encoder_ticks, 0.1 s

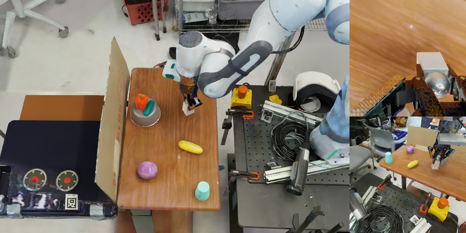R joints -16 15 7 -131 -3 144 -38, 523 -77 84, -2 0 -100, -52 85 1, 30. Camera 517 695 1250, 4 -52 -85, -100 -8 0
1868,2213,2130,558,2010,3691,1619,30

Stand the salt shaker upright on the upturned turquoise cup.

1898,2155,2145,506,2012,3694,1681,0
